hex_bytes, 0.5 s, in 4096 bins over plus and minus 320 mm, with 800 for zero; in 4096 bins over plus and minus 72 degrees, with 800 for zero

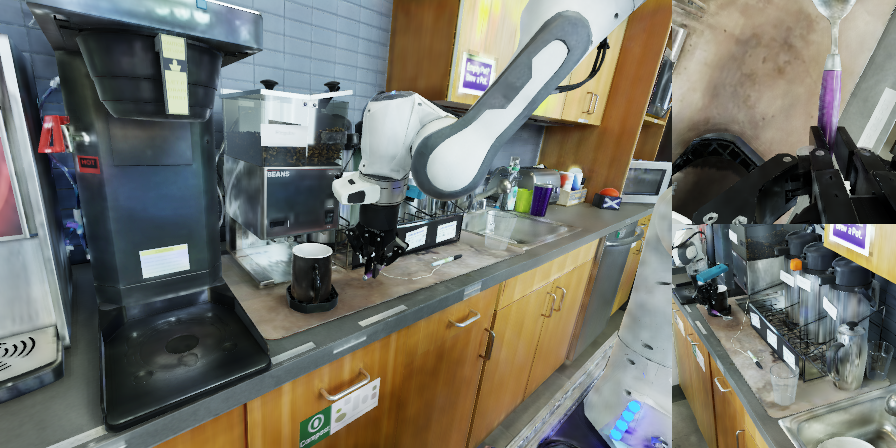R 89 274 623, 1 97 23, 86 12 -50, 13. Camera 504, 1 27 96, 100 -5 0

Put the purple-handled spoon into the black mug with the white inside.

7E27C37927F57B283CFFD
